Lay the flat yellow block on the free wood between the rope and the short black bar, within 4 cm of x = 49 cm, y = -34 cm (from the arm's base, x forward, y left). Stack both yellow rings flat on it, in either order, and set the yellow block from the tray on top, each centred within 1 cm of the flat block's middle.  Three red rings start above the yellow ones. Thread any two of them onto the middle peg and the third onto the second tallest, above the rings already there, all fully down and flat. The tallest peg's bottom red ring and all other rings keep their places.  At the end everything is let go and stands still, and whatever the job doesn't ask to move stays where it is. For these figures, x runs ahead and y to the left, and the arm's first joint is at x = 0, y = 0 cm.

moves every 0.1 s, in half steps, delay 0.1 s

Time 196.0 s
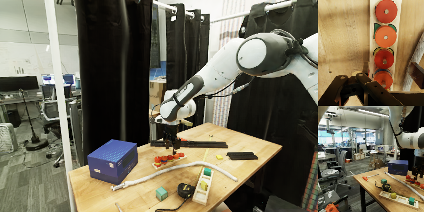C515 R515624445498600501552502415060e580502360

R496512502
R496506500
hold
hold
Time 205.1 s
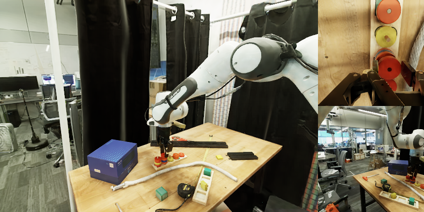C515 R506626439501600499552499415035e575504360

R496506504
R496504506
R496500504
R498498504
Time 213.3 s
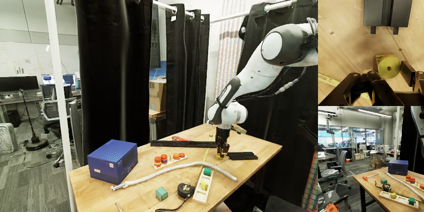C515 R588634451500600500505500400035e602494361

R496502506
R496502504
R498504504
R500504502
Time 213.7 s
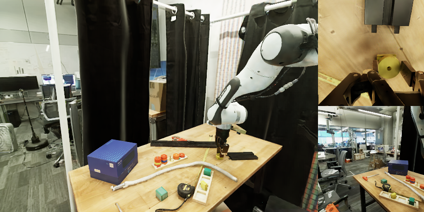C515 R587635452499600501505501400035e602494361

R502504502
R504502502
R504500504
hold
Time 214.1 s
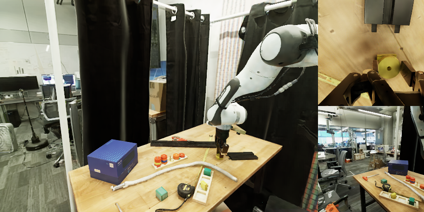C515 R587635452500600501505501400035e602495361

hold
hold
hold
hold
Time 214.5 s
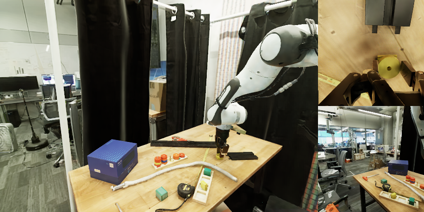C515 R588635452500600501505501400035e602495361

hold
hold
hold
R500500498498500500523
R500500498498500500523
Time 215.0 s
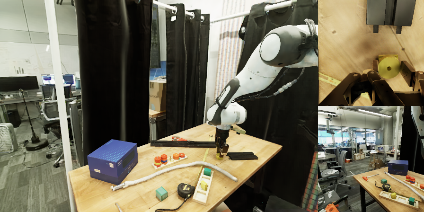C515 R588635452500600501505501400035e602495362

R500498498498500500523
R500498498498500500515
R500482496498500500508
R500466496
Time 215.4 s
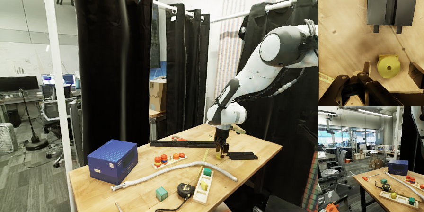C515 R587635453500600501505501400058e602495362

R476440492500496500500
R453416485500492500500
R404406473500482500500
R364404463500476498500
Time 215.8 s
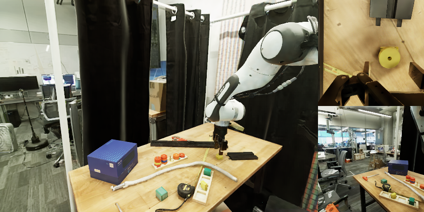C515 R584629453499600500507500400058e600493359

R337420455500470498506
R329436452500470496506
R331454455500470496507
R334466459502472494500
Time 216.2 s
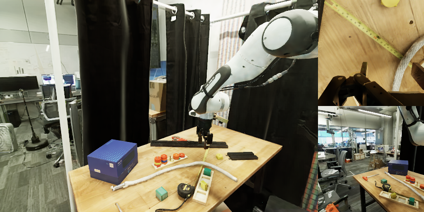C515 R557618447498600500524500403065e595489353

R336476465502472494500
R334484469502472494500
R331496475502472496500
R329508478502472496500
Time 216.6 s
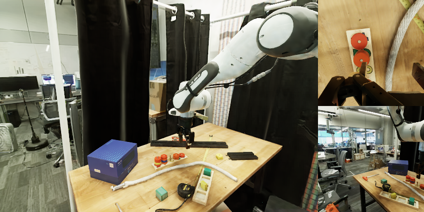C515 R529613440498600500540501409067e587490352

R341522485502474496500
R352530488502476496500
R386544498502482496500
R414552504502488496500
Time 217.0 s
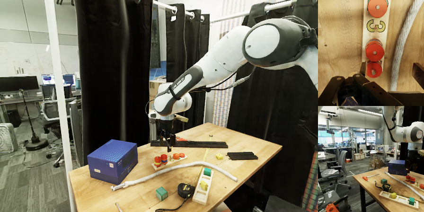C515 R504615434498600500555501416067e578497354

R451558513502494496500
R479560517
R495550516
R501538512
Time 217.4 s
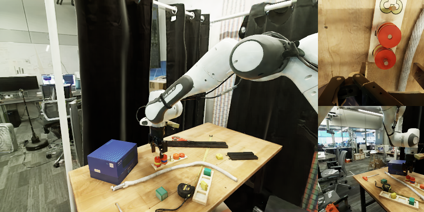C515 R496624433499600499559499420067e572504358

R501520512504504498500
R501508514506504498500
R501500514506504500500
R501498514506504500500
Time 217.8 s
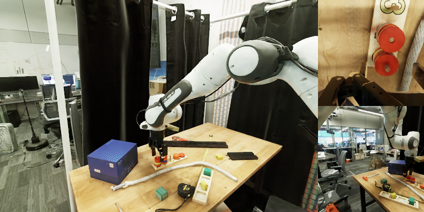C515 R496628433500600498560498420067e571506359

R501498514506504500500
R501498512506504500500
R501498510504504500500
R500500506
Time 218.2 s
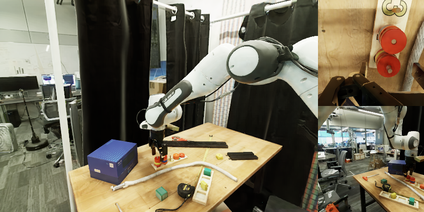C515 R496628434500600499559499419067e571506359

hold
hold
hold
hold
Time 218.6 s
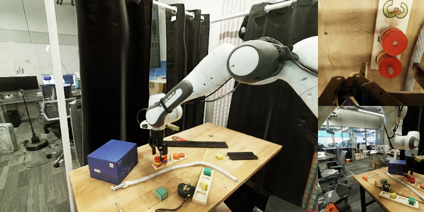C515 R496627435500600500558500418067e572506359

hold
hold
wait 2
R500500500500500500460
R500500500500500500460
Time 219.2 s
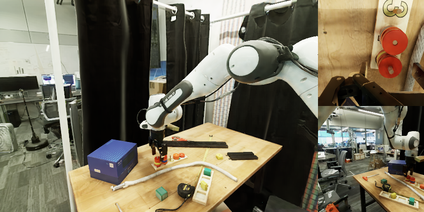C515 R496628435500600500558500418067e572506360

R500498500500500500460
R500498500500500500466
R500498500500500500475
R500498500500500500483
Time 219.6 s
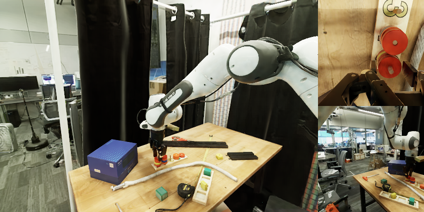C515 R496628435500600500558500418039e572506360

R504490496500500498487
R509482491498500496487
R509470491498500496487
R509460491
R511450491
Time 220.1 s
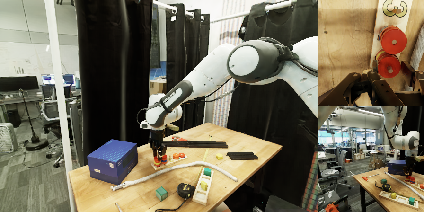C515 R496627435500600500558500419035e572506359

R511446489
R522448493
R532452500496504498490
R561468518496508498490
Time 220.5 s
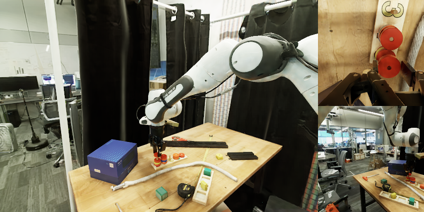C515 R496621435500600501558501418035e573504358

R584482532498514498490
R598504539498516500490
R600518537498516500490
R577530521498510502490
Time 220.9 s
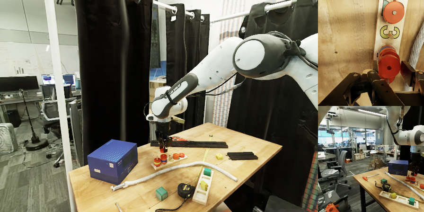C515 R504620442501600501553501415035e576503359

R552534507498506502490
R522532493
R507530488
R501520488
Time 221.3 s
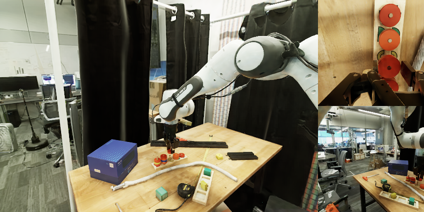C515 R515624447501600501548500412035e579503362

R501510488
R501502490
R501500490
R501500490
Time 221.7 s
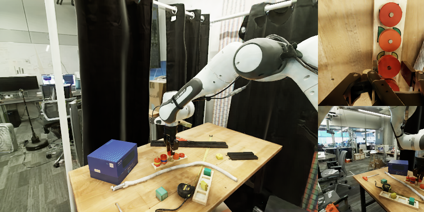C515 R515627446501600501548500412035e579504362

R501500490
R501498490
R503498492
R504496494
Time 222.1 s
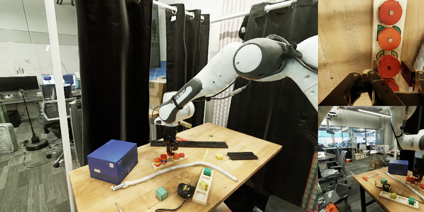C515 R514627446500600500548500412035e579504362

R504494496
R504494496
R504494498
R502496498
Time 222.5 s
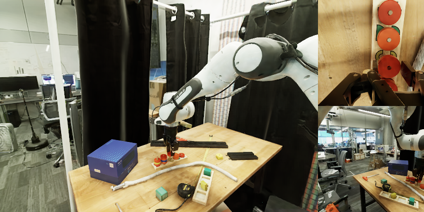C515 R514627445500600500549500413035e578504362

hold
hold
hold
hold
